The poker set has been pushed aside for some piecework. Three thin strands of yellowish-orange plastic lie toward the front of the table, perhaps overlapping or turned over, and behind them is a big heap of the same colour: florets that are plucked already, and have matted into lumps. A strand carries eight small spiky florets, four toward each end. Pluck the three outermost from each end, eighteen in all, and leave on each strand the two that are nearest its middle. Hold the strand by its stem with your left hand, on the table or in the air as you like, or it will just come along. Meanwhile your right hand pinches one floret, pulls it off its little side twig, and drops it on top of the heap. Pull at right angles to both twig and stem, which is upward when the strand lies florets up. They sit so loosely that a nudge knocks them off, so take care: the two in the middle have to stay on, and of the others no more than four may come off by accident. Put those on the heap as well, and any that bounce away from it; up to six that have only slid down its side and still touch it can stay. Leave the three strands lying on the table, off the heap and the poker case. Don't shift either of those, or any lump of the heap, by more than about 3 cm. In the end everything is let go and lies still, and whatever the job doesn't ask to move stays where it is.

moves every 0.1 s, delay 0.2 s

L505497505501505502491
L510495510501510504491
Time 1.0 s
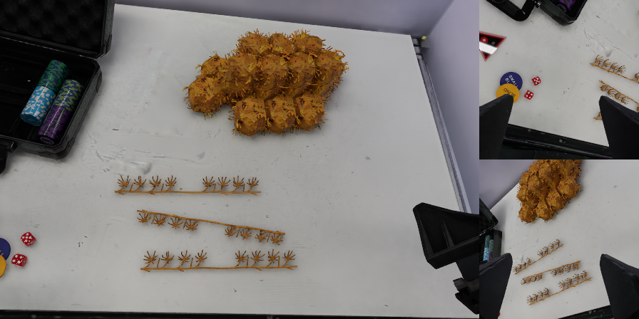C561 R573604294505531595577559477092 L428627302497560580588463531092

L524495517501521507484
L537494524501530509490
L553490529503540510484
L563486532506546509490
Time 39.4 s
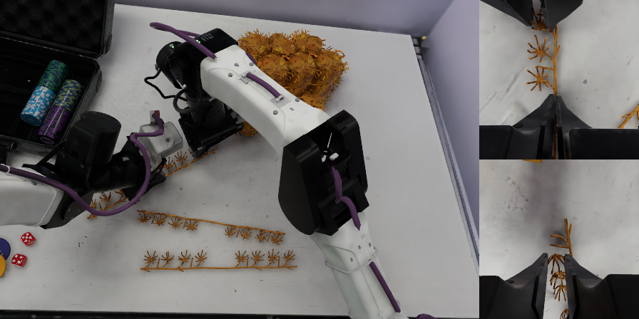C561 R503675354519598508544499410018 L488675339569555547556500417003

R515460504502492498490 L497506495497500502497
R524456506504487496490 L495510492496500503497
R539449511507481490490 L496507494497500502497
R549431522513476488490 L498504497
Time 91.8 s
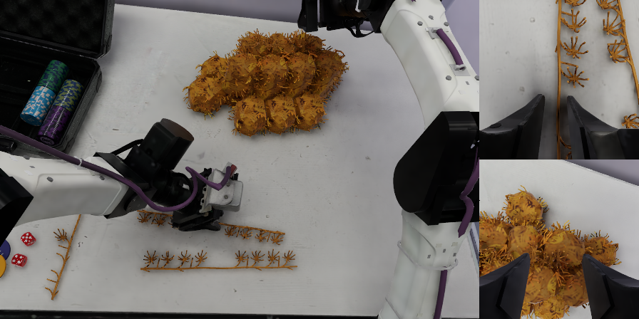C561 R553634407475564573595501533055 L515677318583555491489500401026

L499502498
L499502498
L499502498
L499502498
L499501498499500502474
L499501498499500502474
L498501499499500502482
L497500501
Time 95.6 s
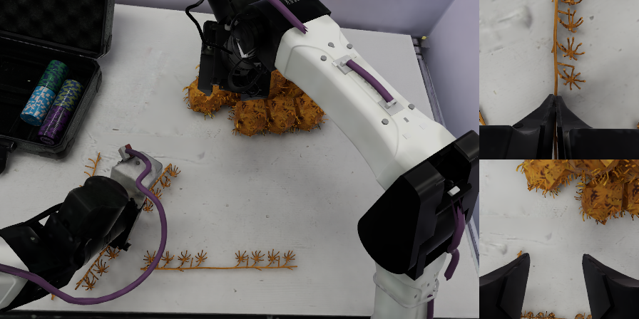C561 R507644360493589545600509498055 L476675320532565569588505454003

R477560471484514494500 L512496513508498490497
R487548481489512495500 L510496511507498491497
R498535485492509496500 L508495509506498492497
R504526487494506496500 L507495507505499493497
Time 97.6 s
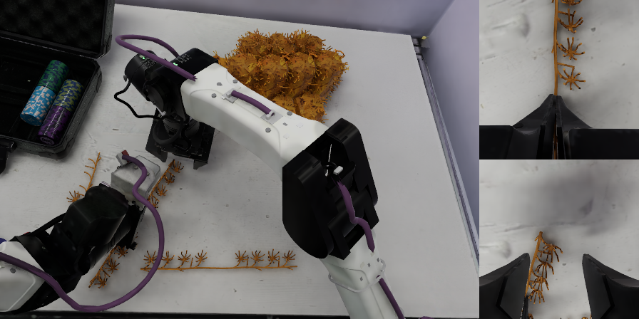C561 R495673346506597525598498482055 L478677323536557574590501456003

R501499502 L501496502
R501498502 L501496502
R500498502 L501497502
R500498501 L501497501
R500498501 L501497501
R500498501 L501498501
L501498501
L501498501
L501498501
L500498501
L501498501
L501498501
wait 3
R495502501
R492506502
R493509502
R493512501
R494513501
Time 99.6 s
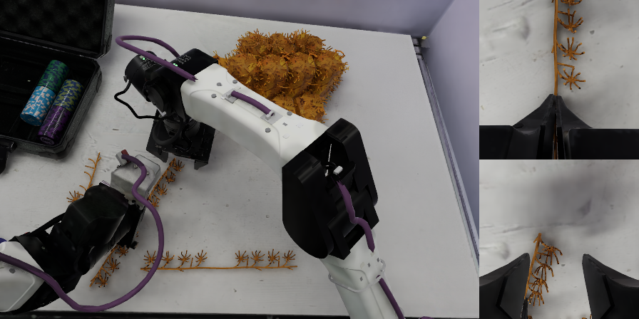C561 R495673346507597525598498481055 L479676323536556574590501456003

R495514500
R497513499499500500485
R497511499499500499485
R497510499499500499489
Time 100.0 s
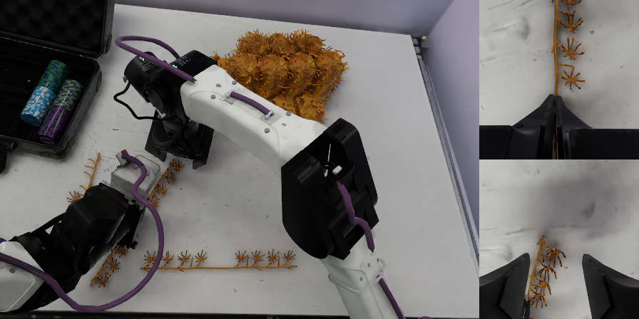C561 R494674347506596526598499481052 L479676323536556574590501456003

R497510499
R497510499
R497509499
R497508499499500500469
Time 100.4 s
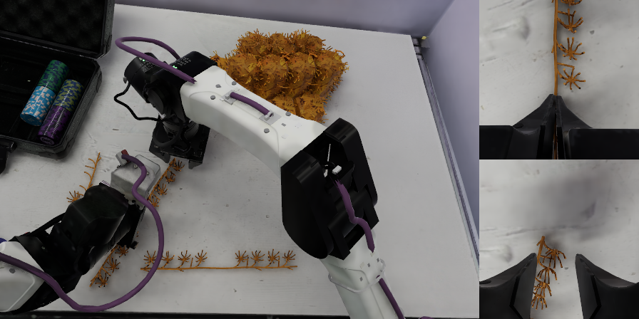C561 R494674347506596526598499481041 L479676323536556574590501456003

R497504501500500500469
R498499502501500501477
R498498502501500501493
R499498502500500501494
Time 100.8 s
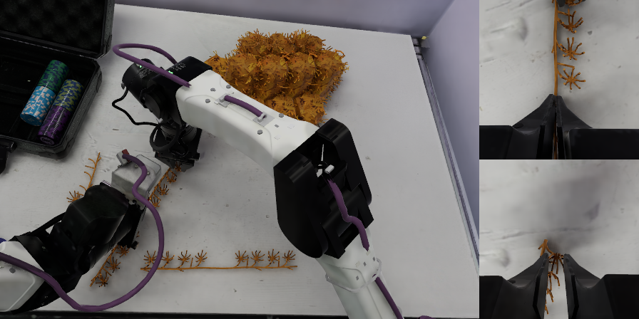C561 R494677346507597525598497481017 L479676323537556574589500455003

R499498502500500501494
R499495502
R500493501
R500490500
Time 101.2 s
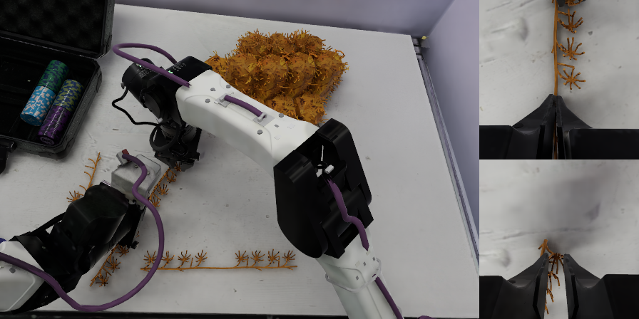C561 R494676346507597525598498481017 L479676323536556574590501456003

R501488499
R502484499
R502481499 L499503498
R503476501499499500490 L499504497
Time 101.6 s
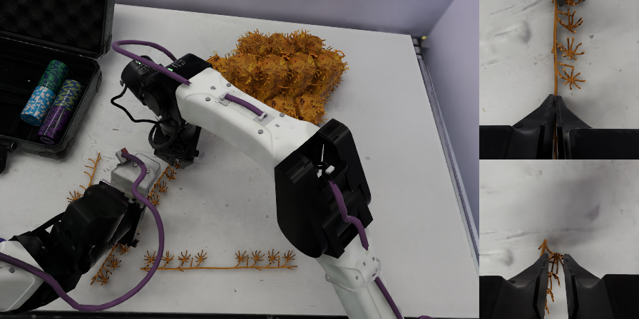C561 R494675347508596526598498481017 L479675324536555575590501456003

R505472503 L498505497
R507462505502498500490 L497507496497500502497
R509452507505496500490 L496510494496501503497
R515438517511494500490 L495514492495501504497
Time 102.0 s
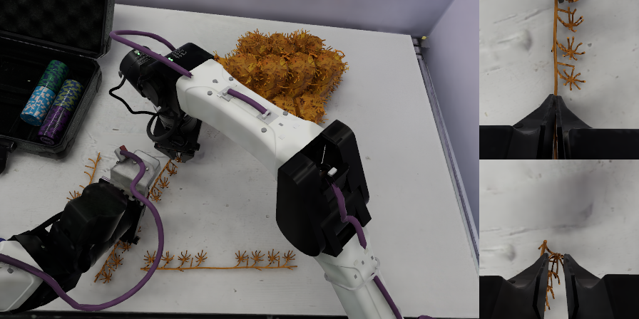C561 R495670348509596527598496480017 L480673325537552577590500457003

R522423528516493500490 L493517490494501504497
R534415542522493500490 L494513493496500504497
R545411552525494499490 L495506497
R554416562528494498490 L497501499
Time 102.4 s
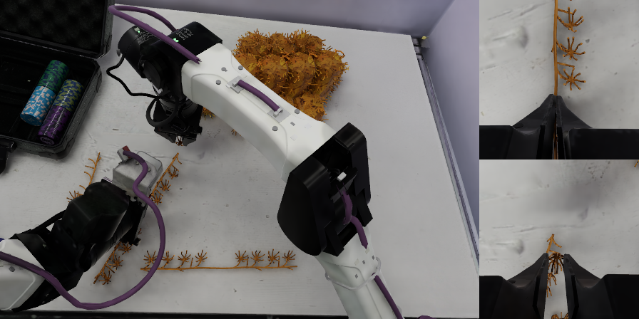C561 R495659353507594535599499485017 L480675324537556574589500455003

R553421570531494499490 L498499501
R552433573533493498490 L500497502
R551442574534493497490 L501496503
R550457571532494496490 L501496503
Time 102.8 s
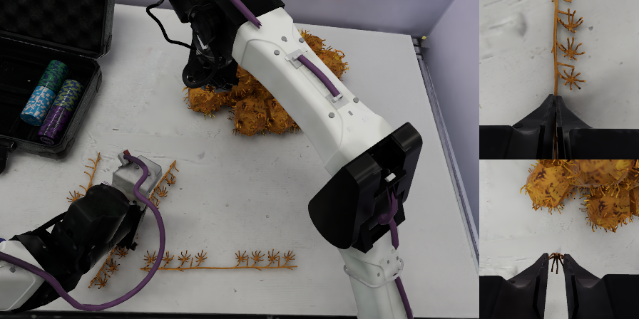C561 R510638374504581558599503488017 L479677322536558573589501455003

R548464570532495496490 L501496503
R542475559528495496490 L501496503
R537482547525496496490 L501496503
R525485530520496497490 L501496503
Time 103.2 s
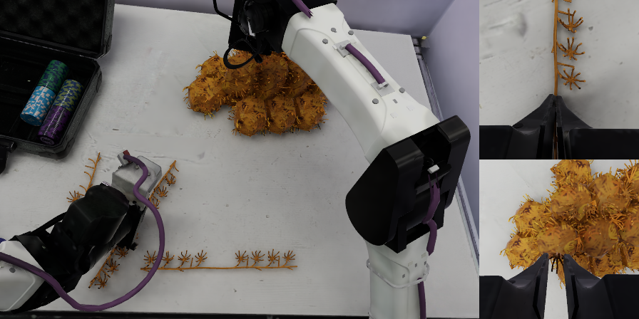C561 R524636390506568573600501491017 L479677322536558573589501455003

R515485518516496499490 L501496503
R507475509513496500540 L502497502
R504467505511497501540 L502497501
R506452499511498502534 L502498501
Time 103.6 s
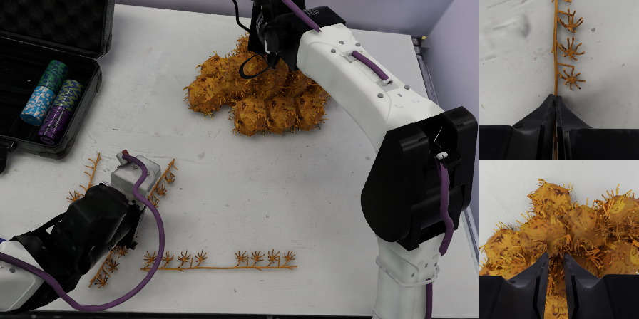C561 R531643398507560580600497493021 L478677323535557574590502456003

R508441494511498503500 L502499500
R513447477507500503500 L502499500
R518458462501502502500
R502487448491503503500
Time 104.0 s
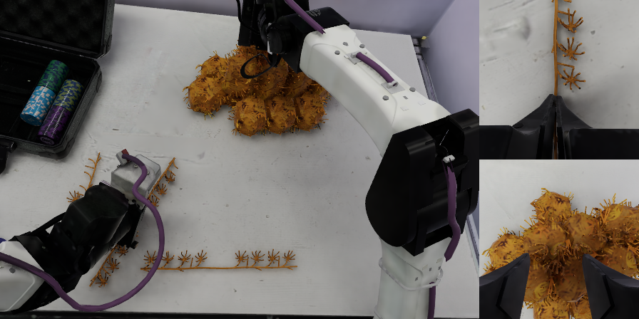C561 R531637398506556583600498494055 L479676323536556575590501456003

R482511442482504504500
R462532438474505505500
R448544431468504505500
R445547433466506505500
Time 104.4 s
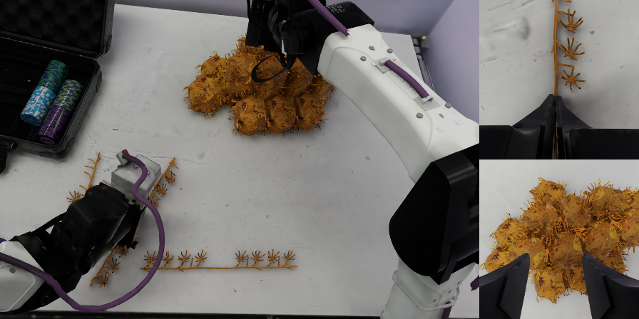C561 R529633384506564577600501491055 L479676323536556574590501456003

R449553433464507504500
R452558432463508504500
R452560430463507504500
R454558430465506504500
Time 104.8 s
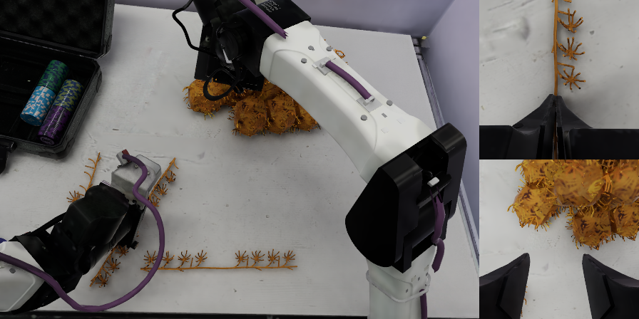C561 R509646368505583556599502488055 L479676323536556574590501456003

R455555433468505503500
R464546443475505503500
R472537454480504503500
R485528465486503502500
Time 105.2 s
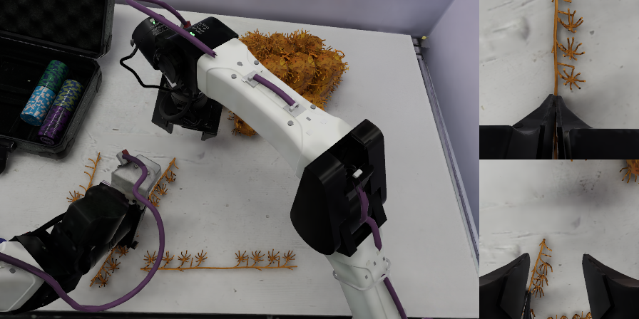C561 R494664351505595530599500484055 L479676323536556574590501456003

R495525474490503501500
R502523479492502499500
R504522482494501499500
R501511488496500500500
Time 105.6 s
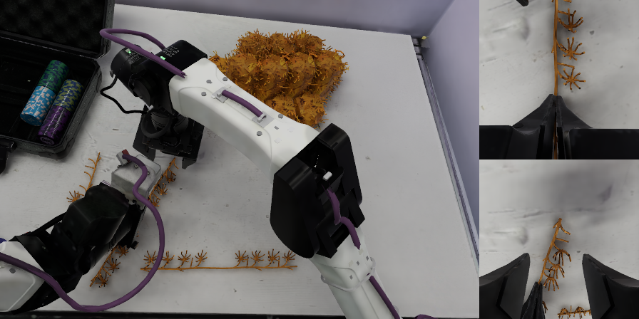C561 R490672343505598520598498481055 L479676323536556574590501456003

R499505491
R498498493
R499498493
R499498493
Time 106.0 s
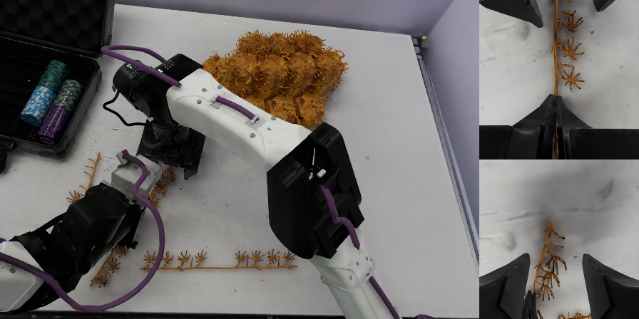C561 R491675342506598519598497481055 L479676323536556574590501456003

R499498493
R500498493
R501498494
R502498496
R502497498
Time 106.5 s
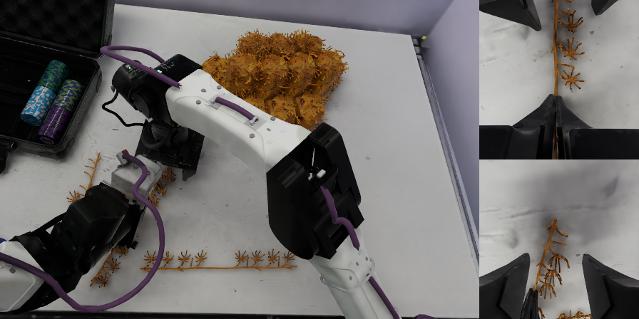C561 R490676341505598517598498481055 L479676323536556574590501456003

R502495499
R502496500
R502496500
R501495500
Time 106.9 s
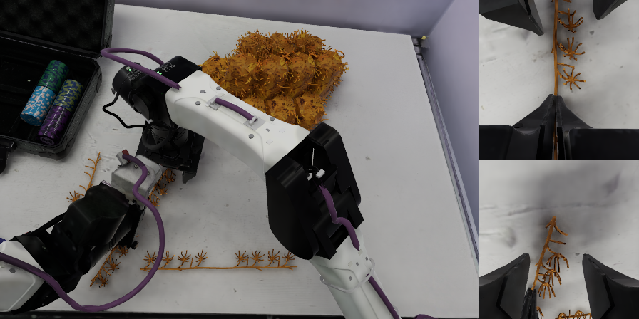C561 R490676340506599516598497481055 L479676323536556574590501456003

R500495501
R500495501
R500496501
R500498501
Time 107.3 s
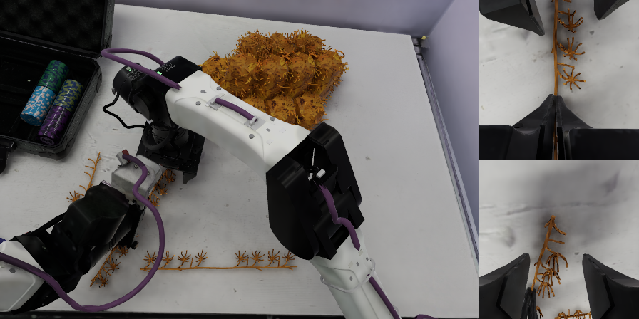C561 R490676340505598516598498481055 L479676323536556574590501456003

hold
hold
hold
hold
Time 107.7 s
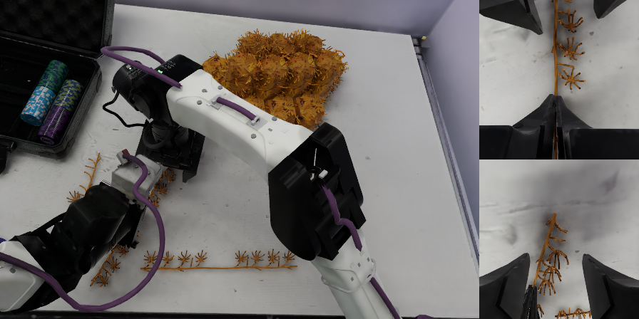C561 R490675340505598517598498481055 L479676323536556575590501456003

R501502500
R502504499
R502504499
R502503499
R499501502501500501485
R498500503502500502485
R498500503502500502489
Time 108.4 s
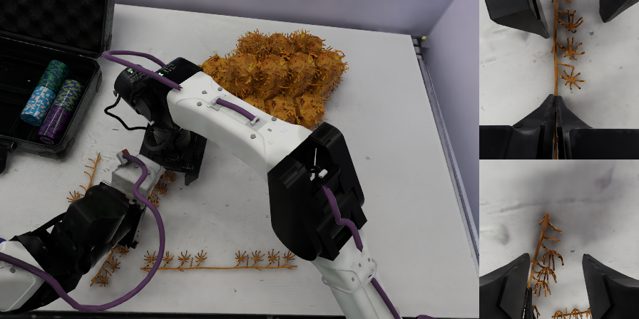C561 R491676339506599515598497481054 L479676323536556575590501456003

R498500503
R497499504
R498500503
R499501502500500500469
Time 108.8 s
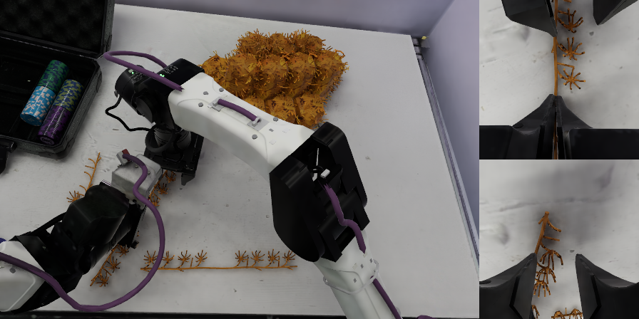C561 R491676339505598517598498481041 L479676323536556575590501456003

R500501501500500500469
R501501500499500499477
R501501500500500499493
R501501500500500499493
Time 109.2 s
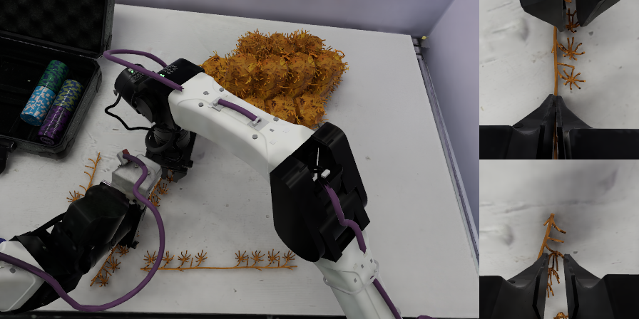C561 R491676340504598517598499481017 L479676323536556574590501456003

R501501500500500499493
R501498500
R501495500
R501492500
R501489500
R500485500 L499501499
R500482500498500500490 L498502498
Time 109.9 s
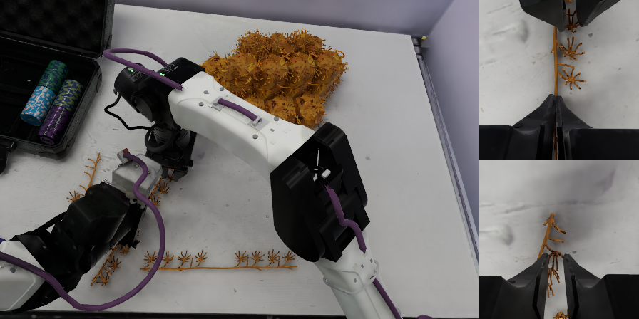C561 R491675340505598518598498481017 L479676324536556575590501456003

R501476503499499501490 L497503498
R500474505500498501490 L496505497
R506475514502497500490 L494511494496500503497
R511472523504495499490 L493514493495500504497
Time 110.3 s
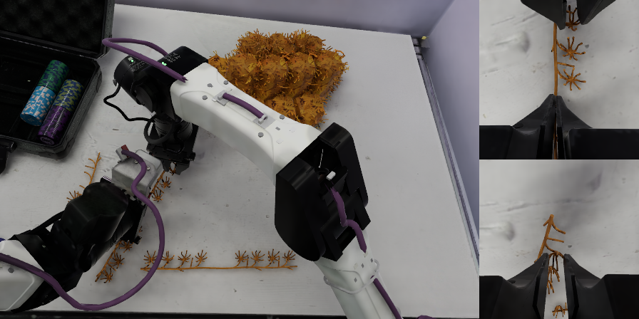C561 R492669342506598519598498480017 L481672325538552577590500456003

R522465537509494497490 L495509495497500502497
R534461547512495494490 L497504498
R541458556517495493490
R542458559520494492490
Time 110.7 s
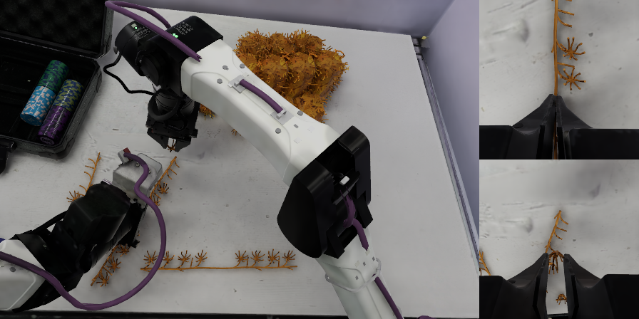C561 R492656349500596528599504484017 L479676323536557574590501456003

R539453564526493493490
R533440570532493495490 L500498501
R534441574536493496490 L501497502
R536438577539493497490 L502497502
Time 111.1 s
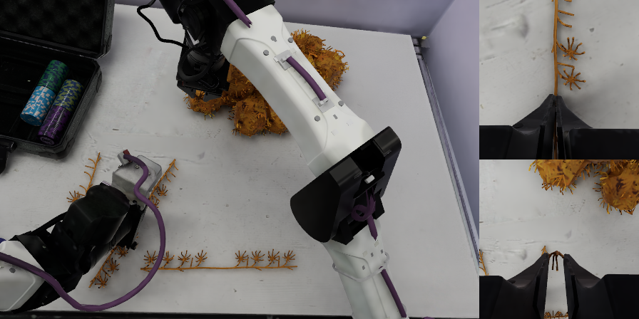C561 R504641368502588548599504488017 L479677323536558574590502456003

R541455573537494496490 L502497502
R542470572536495496490 L502497502
R535490564531496496490 L501497502
R529502556527496495490 L502497502
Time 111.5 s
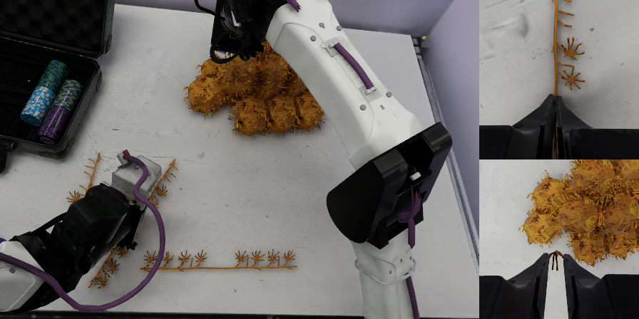C561 R518630385501571570600503495017 L479677323536557574590501456003

R517503542521496497490 L502497502
R509499530518496498490 L502497502
R503486520515497500540 L501498501
R500478513512498501540
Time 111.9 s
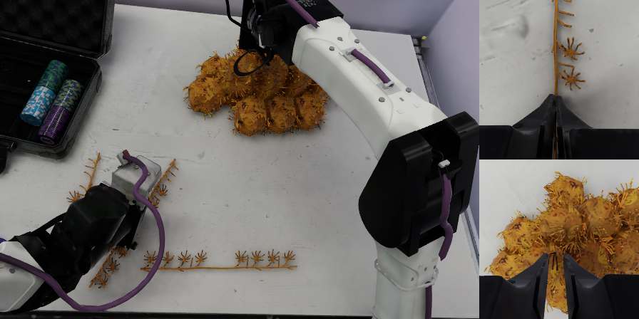C561 R526639394503562578600498497017 L479676323536557574590501456003

R501462507512499502534
R504452501511500502500
R510459485506501502500
R515470470501503501500
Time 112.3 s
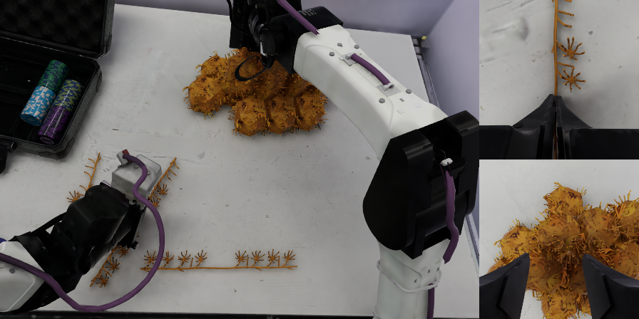C561 R527636396502557582600498499055 L479676323536556574590501456003

R501495457491504502500
R485519450482505502500
R468538447475506503500
R454549441469505504500
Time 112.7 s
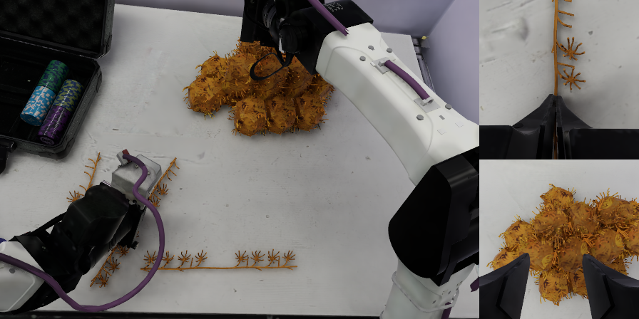C561 R530627386503559581600501496055 L479676323536556574590501456003

R451552442467507504500
R454558442464508503500
R456564440462508503500
R456565437461508503500
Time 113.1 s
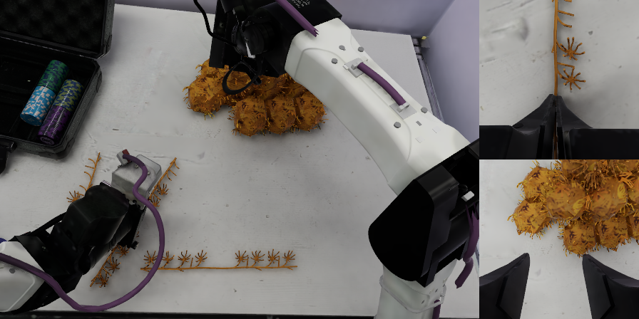C561 R516634372502575566600503494055 L479676323536556574590501456003

R455565435462507503500
R454564435464507502500
R457562437467506502500
R459559440470506501500
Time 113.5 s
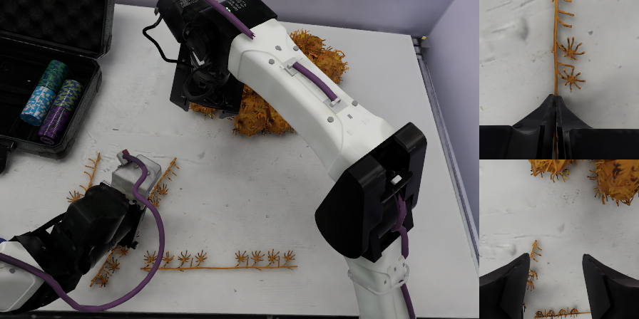C561 R502649357502592539599504487055 L479676323536556574590501456003

R467550451477505501500
R471542462483504502500
R482537471488503501500
R490538477491502499500
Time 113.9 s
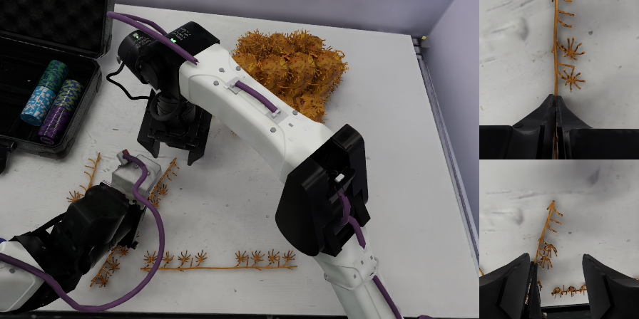C561 R490664340501599514599501483055 L479676323536556574590501456003

R496539481492502498500
R497533486494501498500
R495523491496501500500
R495517494
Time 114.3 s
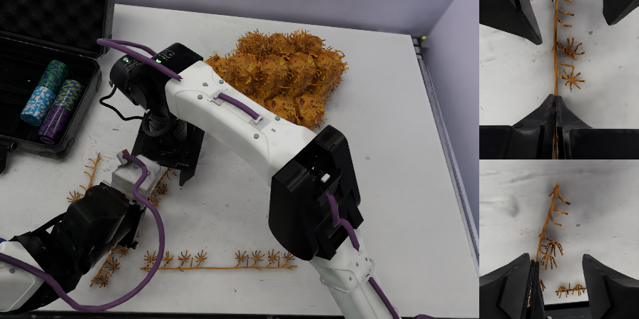C561 R489670335503600508598499482055 L479676323536556574590501456003

R496515494
R497514493
R498514493497500499500
R499512493497500499500
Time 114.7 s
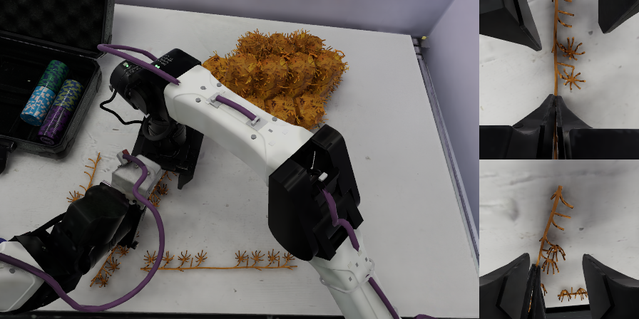C561 R488672335502600508598500481055 L479676323536556574590501456003

R498510495
R499508497
R501507499
R502505500
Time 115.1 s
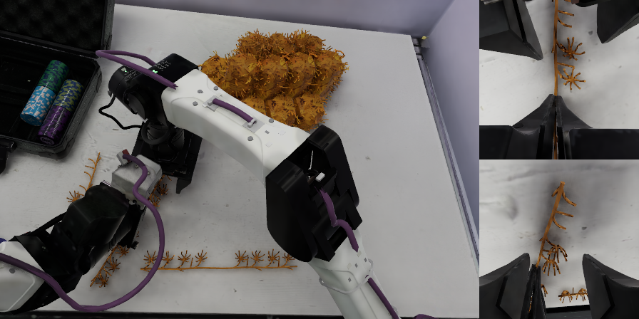C561 R487674334501600506598500481055 L479676323536556574590501456003

hold
hold
hold
hold
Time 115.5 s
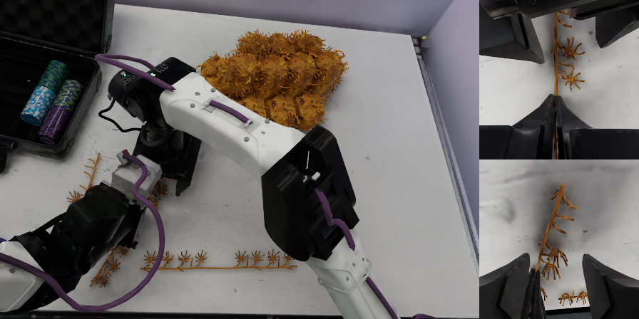C561 R487676333502600505598499481055 L479676323536556574590501456003

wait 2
R501502500
R501504499
R501504499
hold
R498498502501500500485
R498497502501500501485
R498497502501500500489
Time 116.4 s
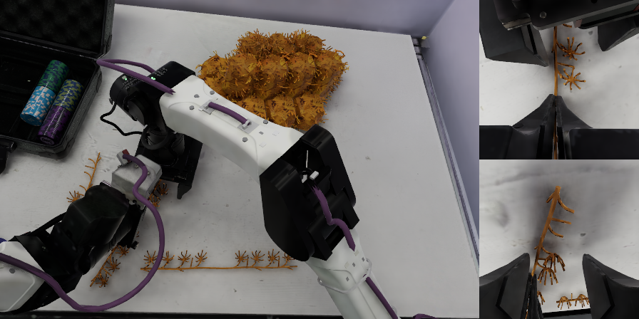C561 R488677333503600504598498481052 L479676323536556574590501456003

R498497502
R499497502
R498498502
R499498501501499500468
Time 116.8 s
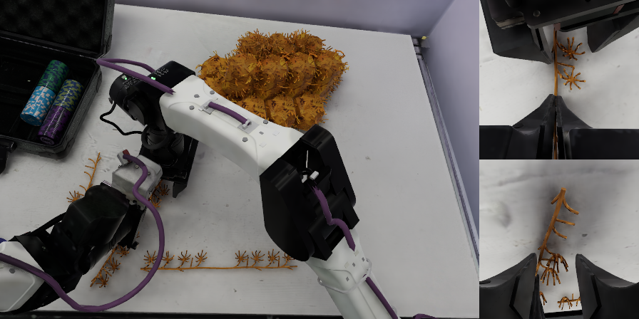C561 R488677333502600504598498481041 L479676323537556574589501455003

R500500500501499500468
R501500500500500499477
R501501500500500500494
R501500499500499500494
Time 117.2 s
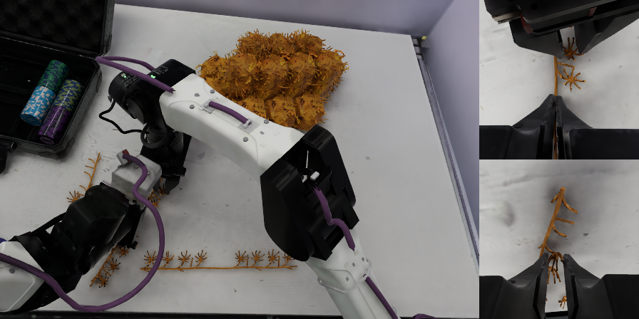C561 R487676333502600505598499481016 L479676323536556574590501456003

R500501500500499500494
R501498499
R501495499
R501492499
R501488499
R501484500
R502480500
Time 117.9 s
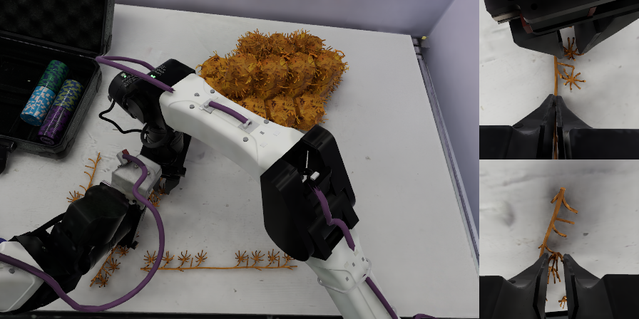C561 R487676333502600505598499481016 L479676323536556574590501456003

R503475503500499500490 L499503500
R504471505501498500490 L498505499
R510461513504497500490 L497508497497500503497
R517452521507496500490 L496510496496500503497
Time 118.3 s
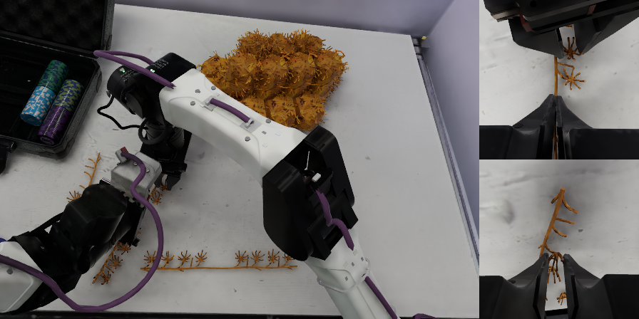C561 R488673335505600507598496481016 L480674324538553576590500456003

R528438537513496501490 L495513494495500504497
R538427551519495502490 L493517492494500505497
R553423563525496500490 L497507496497500503497
R560416568529496500490 L500498500
